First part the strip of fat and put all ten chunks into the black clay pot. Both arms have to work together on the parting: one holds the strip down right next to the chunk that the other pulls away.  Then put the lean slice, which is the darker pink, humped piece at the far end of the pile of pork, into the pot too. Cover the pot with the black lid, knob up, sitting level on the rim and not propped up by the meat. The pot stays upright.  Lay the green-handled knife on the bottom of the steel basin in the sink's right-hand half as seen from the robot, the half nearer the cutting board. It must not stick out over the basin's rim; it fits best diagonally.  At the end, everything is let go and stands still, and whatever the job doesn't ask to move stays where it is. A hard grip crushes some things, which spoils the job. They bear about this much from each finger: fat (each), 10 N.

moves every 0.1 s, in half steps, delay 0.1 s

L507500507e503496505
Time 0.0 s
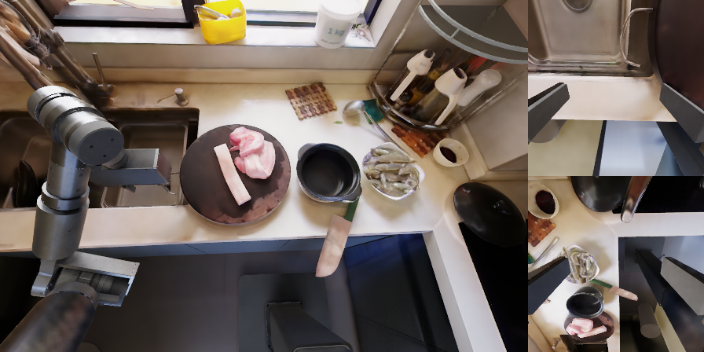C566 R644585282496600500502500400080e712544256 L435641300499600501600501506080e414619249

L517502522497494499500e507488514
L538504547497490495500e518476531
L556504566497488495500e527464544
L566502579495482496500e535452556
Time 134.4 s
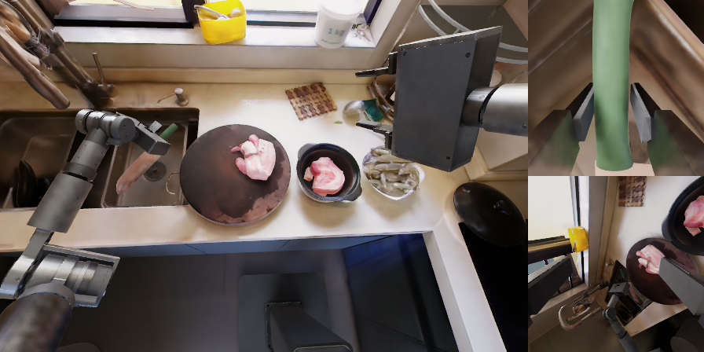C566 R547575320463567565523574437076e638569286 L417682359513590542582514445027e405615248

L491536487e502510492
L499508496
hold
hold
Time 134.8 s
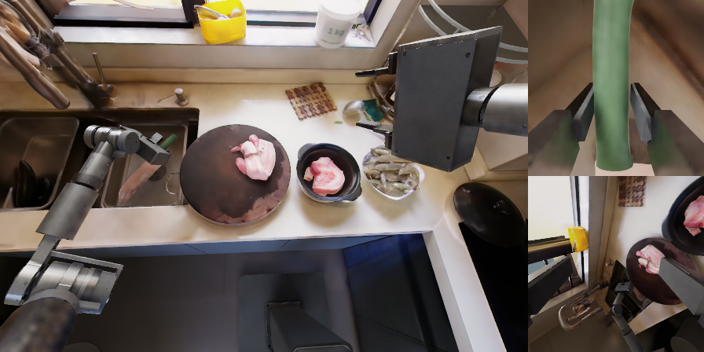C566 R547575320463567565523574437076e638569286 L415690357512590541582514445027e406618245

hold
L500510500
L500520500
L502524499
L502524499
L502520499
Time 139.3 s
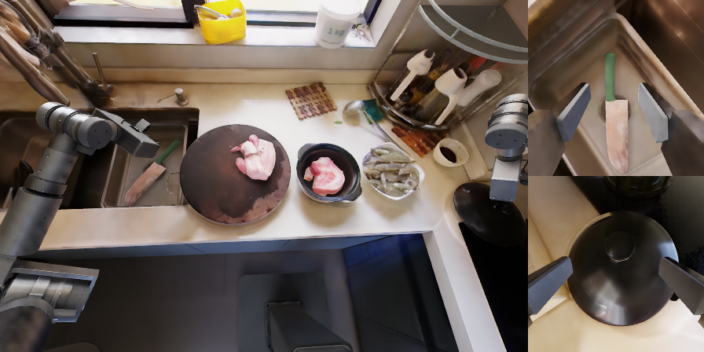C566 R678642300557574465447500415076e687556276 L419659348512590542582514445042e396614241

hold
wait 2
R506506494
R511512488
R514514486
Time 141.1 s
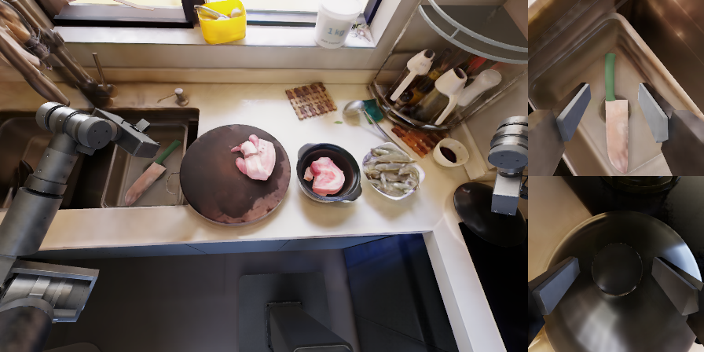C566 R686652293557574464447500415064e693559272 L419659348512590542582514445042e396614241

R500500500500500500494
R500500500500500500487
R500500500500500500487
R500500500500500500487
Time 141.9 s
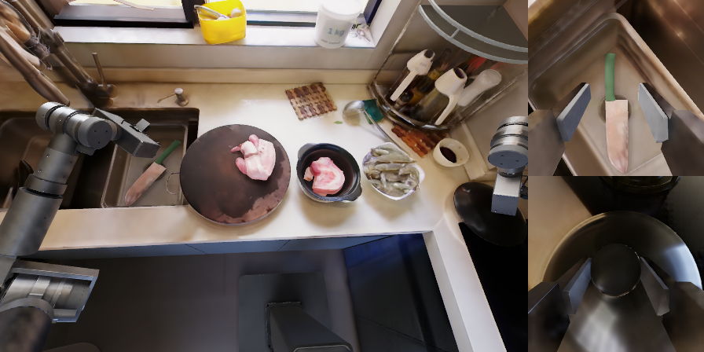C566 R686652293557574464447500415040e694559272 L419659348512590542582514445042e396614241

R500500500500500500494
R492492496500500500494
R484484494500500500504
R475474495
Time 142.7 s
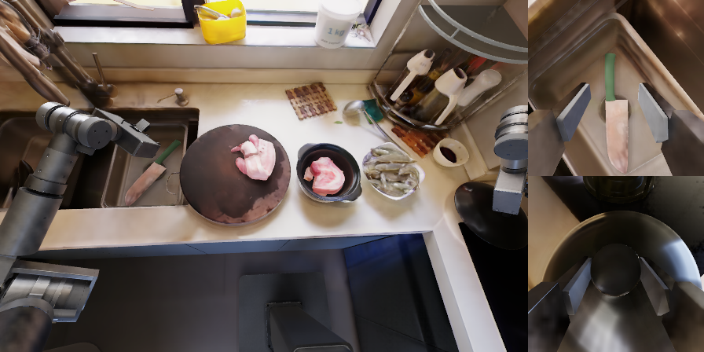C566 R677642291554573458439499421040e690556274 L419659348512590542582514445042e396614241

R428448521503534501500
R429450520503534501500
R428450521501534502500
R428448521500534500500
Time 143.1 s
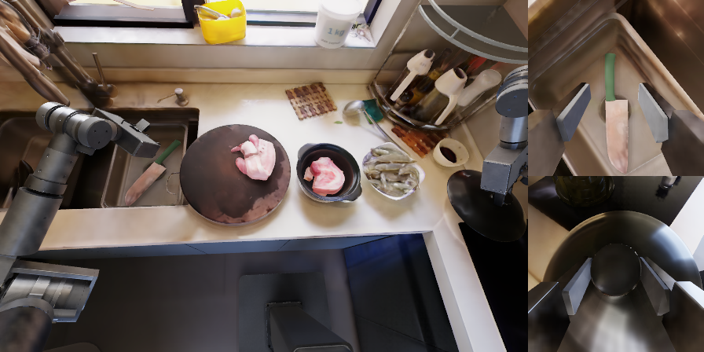C566 R662631295541574447421500439040e681553279 L419659348512590542582514445042e396614241

R429450520500534500500
R429450520501534502500
R429450520501534502500
R429450520501534502500e452468510
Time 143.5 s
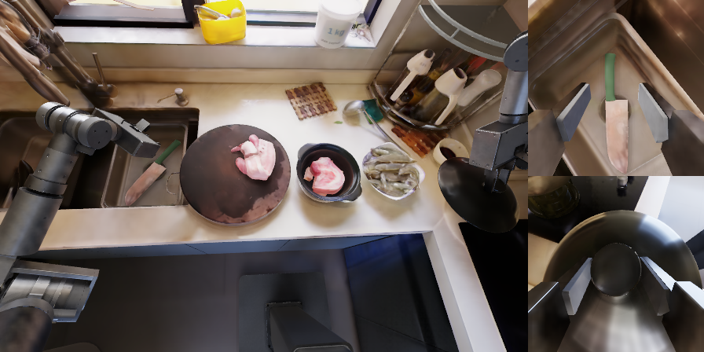C566 R647620299525574438407500463040e671550282 L419659348512590542582514445042e396614241

R429448520500534500500e452466508
R447458518502526499500
R459472510503518501500
R482484505500508500500
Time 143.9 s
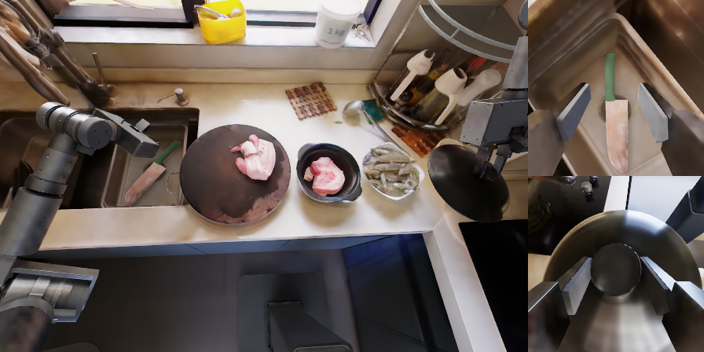C566 R634611302511574434401500484040e663546284 L419659348512590542582514445042e396614241

R497494502
hold
hold
hold
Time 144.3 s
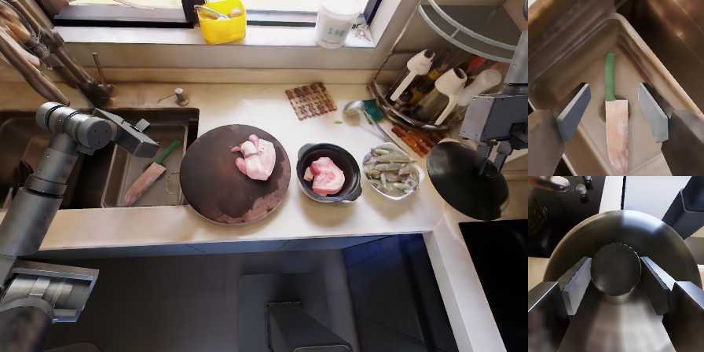C566 R633610302509574434401500487040e662545284 L419659348512590542582514445042e396614241

R494504502502502499500e498500501
R480512506503508498500e496502501
R461520509508516497500e492506503
R441528513511522498500e488510503
R424534516511528498500e482512505
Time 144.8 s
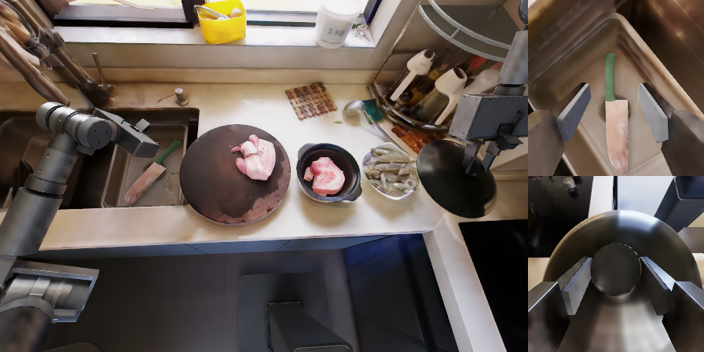C566 R626613304504577437400502496040e660546284 L419659348512590542582514445042e396614241

R410538519509534496500e476516507
R398540520511538498500e474518505
R386538520509542499500e477518505
R382532521504546499500e473520506
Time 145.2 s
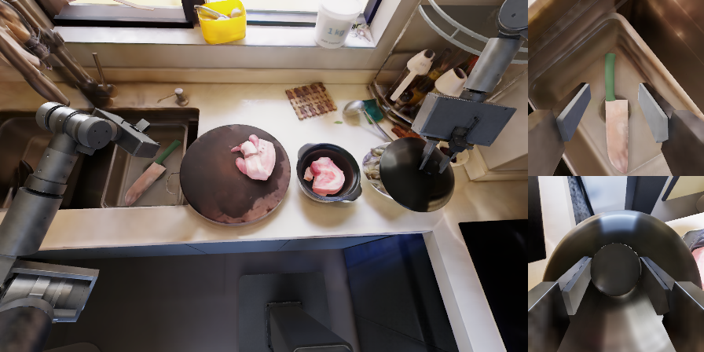C566 R606621309489582444403504525040e656549285 L419659348512590542582514445042e396614241

R378528518503548501500e473520503
R380522517499548503500e476518504
R383514515496546505500e475518502
R389508513494544506500e475518502
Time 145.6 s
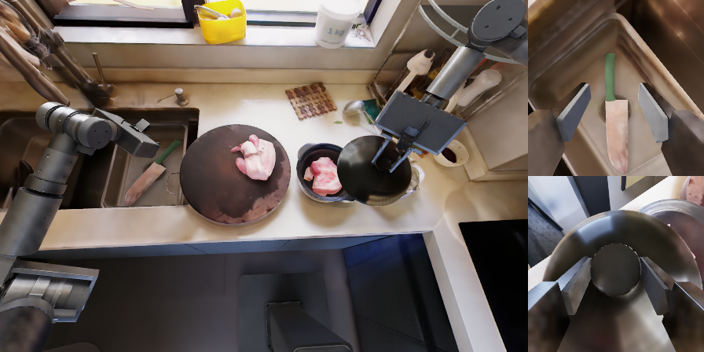C566 R580626314469583453419503559040e651553286 L419659348512590542582514445042e396614241

R400504511492540506500e478518503
R416500510491534504500e478516500
R430498506492526506500e484512501
R447498504493520504500e490508499
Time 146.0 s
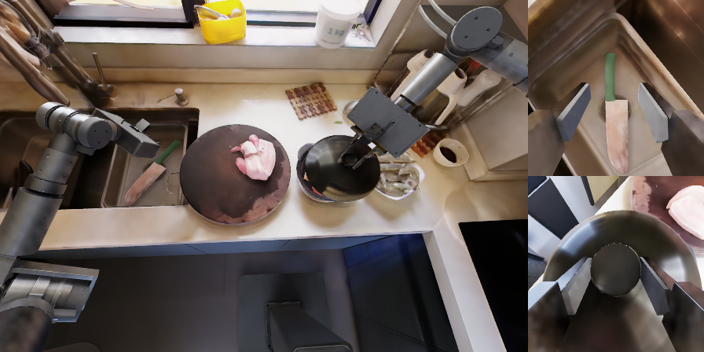C566 R560627316453579460440505580040e646556286 L419659348512590542582514445042e396614241

R472500502496512501500e494504499
R490500499e498502501
hold
hold
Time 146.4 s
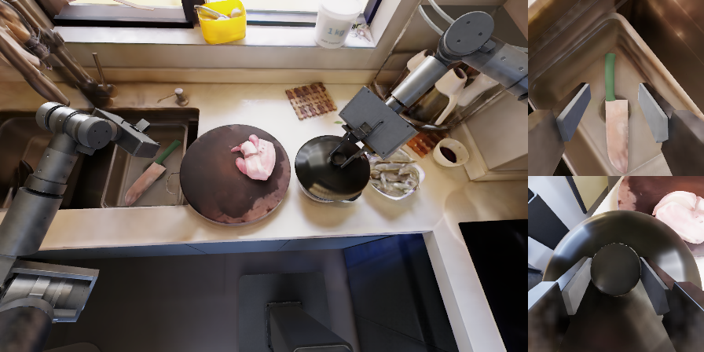C566 R555627317450577462446506584040e645557286 L419659348512590542582514445042e396614241

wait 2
R500508500
R500518500
R500522500
R500524500
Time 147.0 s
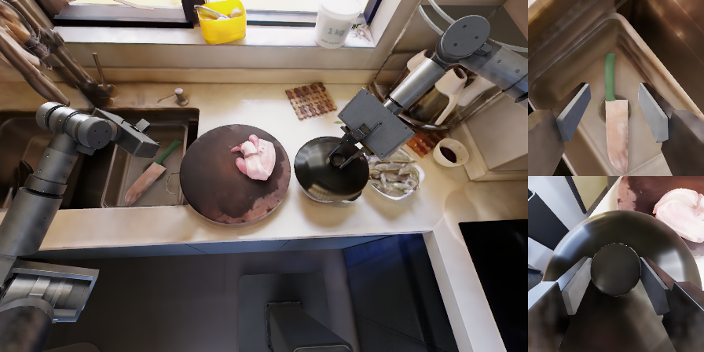C566 R554629317449577462446506584040e645558286 L419659348512590542582514445042e396614241

R500520500
R500516500
R499508498
hold
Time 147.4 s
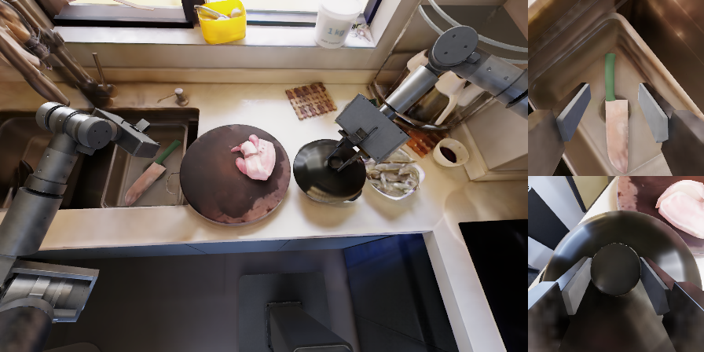C566 R554633317449577462446506584040e644561286 L419659348512590542582514445042e396614241

R501502502500500500523
R500500500500500500523
R500500500500500500509
hold
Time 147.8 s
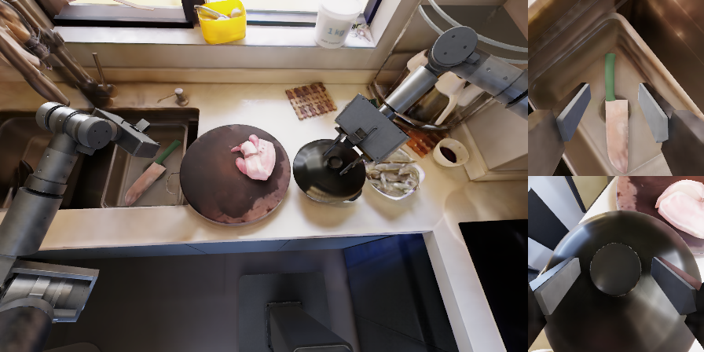C566 R554633317449577462446506584062e644560286 L419659348512590542582514445042e396614241

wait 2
R509488506
R518476512
R533452517
R544434516
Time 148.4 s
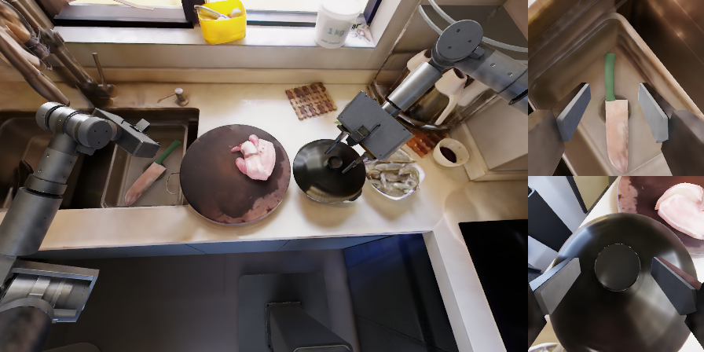C566 R556629317450577461446507584062e645559286 L419659348512590542582514445042e396614241

R550426510
R552426499
R542444499
R529464500
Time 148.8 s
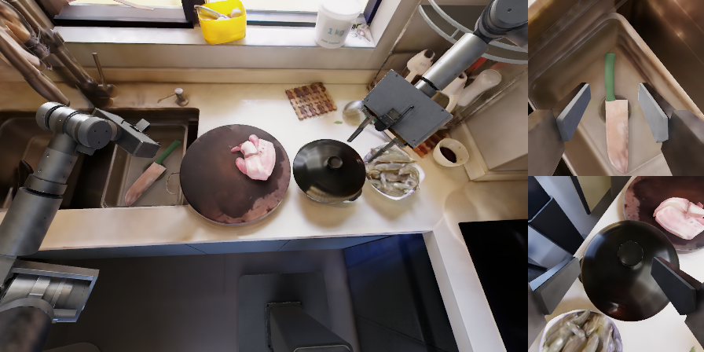C566 R566615318449577461446506584062e653551286 L419659348512590542582514445042e396614241

R514482500
R506494501
hold
hold
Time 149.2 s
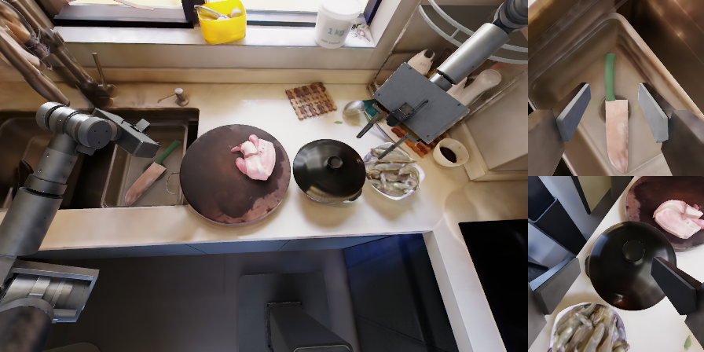C566 R569612318449577462446506584062e657549285 L419659348512590542582514445042e396614241

hold
hold
hold
hold
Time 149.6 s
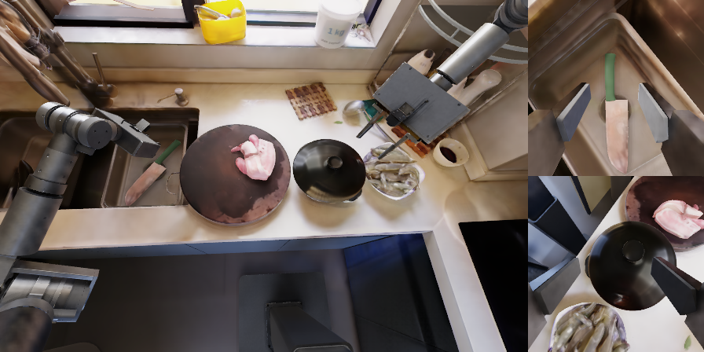C566 R569612318449577462446506584062e657549285 L419659348512590542582514445042e396614241

hold
hold
hold
hold
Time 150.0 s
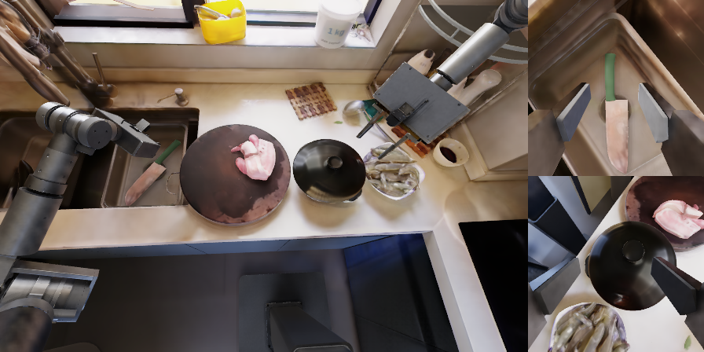C566 R569612318449577462446506584062e657549285 L419659348512590542582514445042e396614241

hold
hold
hold
hold
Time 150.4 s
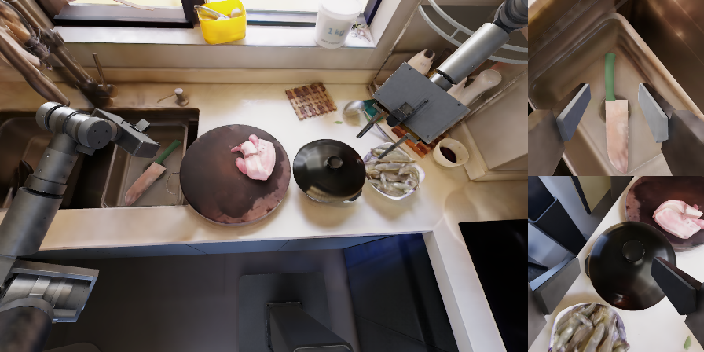C566 R569612318449577462446506584062e657549285 L419659348512590542582514445042e396614241

done
